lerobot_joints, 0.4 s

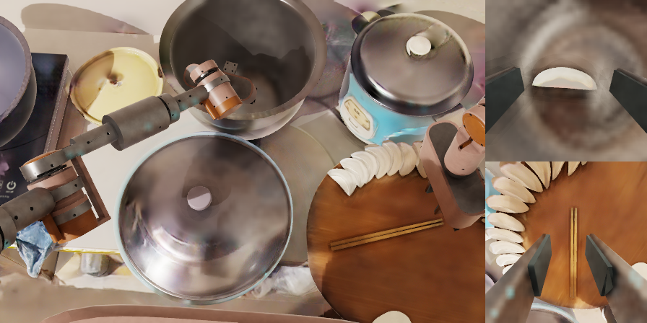R joints 140 -73 -115 -106 34 144 108, 369 -323 258, 5 -17 -98, -96 -28 0, 32. L joints -136 -108 153 -27 -18 48 -41, 684 61 52, 42 -11 -90, -24 -97 0, 77. Camera 60 -11 1066, 40 3 -91, 7 -100 0
{"right_j1.pos": 139.6, "right_j2.pos": -73.3, "right_j3.pos": -114.9, "right_j4.pos": -106.3, "right_j5.pos": 33.7, "right_j6.pos": 143.8, "right_j7.pos": 107.7, "right_grip.pos": 41, "left_j1.pos": -135.7, "left_j2.pos": -108.3, "left_j3.pos": 153.1, "left_j4.pos": -27.2, "left_j5.pos": -17.7, "left_j6.pos": 48.2, "left_j7.pos": -40.6, "left_grip.pos": 99}

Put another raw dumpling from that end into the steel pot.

{"right_j1.pos": 139.4, "right_j2.pos": -73.5, "right_j3.pos": -115.1, "right_j4.pos": -106.5, "right_j5.pos": 33.7, "right_j6.pos": 143.8, "right_j7.pos": 107.8, "right_grip.pos": 41, "left_j1.pos": -139.8, "left_j2.pos": -106.1, "left_j3.pos": 149.2, "left_j4.pos": -39.9, "left_j5.pos": -22.8, "left_j6.pos": 63.1, "left_j7.pos": -31.2, "left_grip.pos": 100}
